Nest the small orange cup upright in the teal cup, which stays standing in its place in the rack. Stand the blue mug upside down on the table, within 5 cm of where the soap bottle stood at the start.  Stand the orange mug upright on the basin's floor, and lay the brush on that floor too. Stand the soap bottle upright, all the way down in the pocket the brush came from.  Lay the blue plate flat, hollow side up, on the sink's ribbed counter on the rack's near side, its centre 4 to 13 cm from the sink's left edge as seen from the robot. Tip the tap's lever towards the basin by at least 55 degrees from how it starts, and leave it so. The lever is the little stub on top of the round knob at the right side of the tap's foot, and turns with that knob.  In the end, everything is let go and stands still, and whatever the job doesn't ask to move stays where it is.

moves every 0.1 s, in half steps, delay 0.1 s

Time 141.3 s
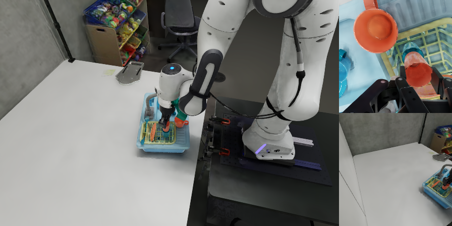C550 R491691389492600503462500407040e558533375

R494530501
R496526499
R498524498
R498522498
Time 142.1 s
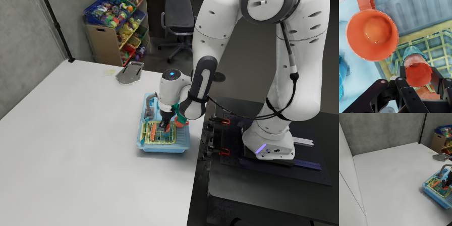C550 R491698389493600503462500407040e553537376

R500512500
R498508500
R498506498
R498504498500500500519
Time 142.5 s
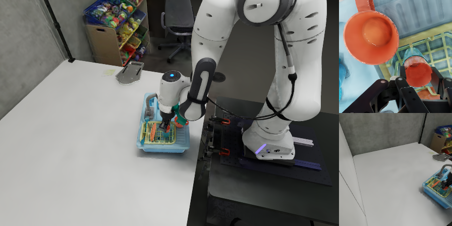C550 R492700389493600503462500407040e551538377

R498502500500500500519
R498500500500500500519
R500500500500500500514
R500500500500500500505
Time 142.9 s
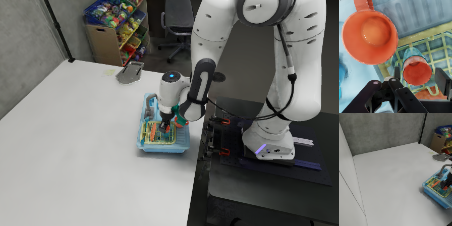C550 R491700389493600503462500407057e551539376

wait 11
R517484497499500496500
R532470491498500489500
R532438491498498489500
R528408493500494490500
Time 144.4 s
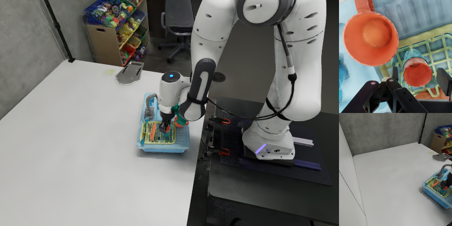C550 R492700388495600503462501407060e552538376

R521374496502482488500
R523354498504472487500
R518338501507462483500
R513330504509458483500
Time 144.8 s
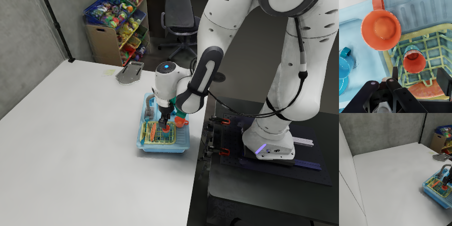C550 R493683389501600505472505404060e564530372

R504328511511454482500
R495330517513454482500
R474340532517454483500
R455350545521456483500
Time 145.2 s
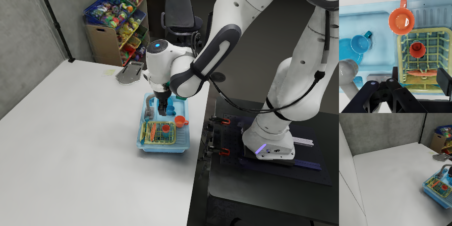C550 R491663391506599512491513401060e577524367

R447384556521464483500
R447414560520472481500
R449440560518478481500
R452464567514480480491
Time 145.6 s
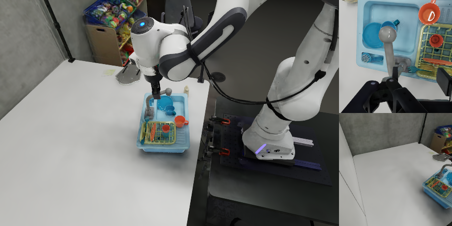C550 R483645400509596525507524403060e581523366

R450480576512480480491
R452488585507482481492
R457500594503482482492
R463508597501484484492
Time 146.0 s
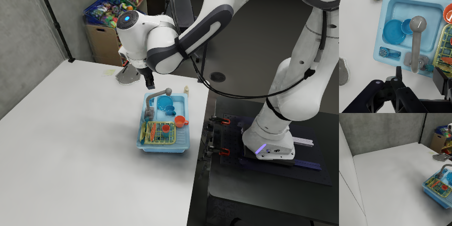C550 R476640412513593533518531407049e573526369

R468514598499484486493
R478512569498486487500
R480520566496486489492
R480528566494484491492
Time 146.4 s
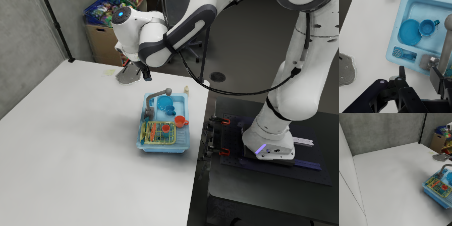C550 R473642424515593534523530408041e567528373

R479536575493482493493
R481532564495486495500
R482550558492484497491
R485566548491480496491
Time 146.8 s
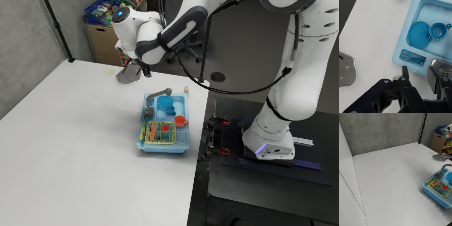C550 R471647435517593533529528408034e562532378

R488570543489478496492
R496582532489478494491
R500590522489478494493
R504596513489478494493
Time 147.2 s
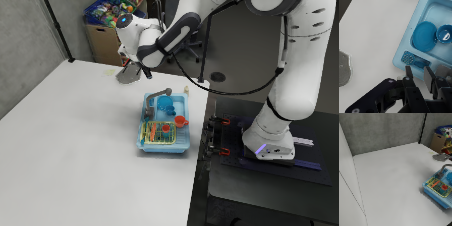C550 R472658440517594531538523410017e557536382

R508600512491476494500
R512600512491474492500
R516598511492474490500
R520594512492474488500
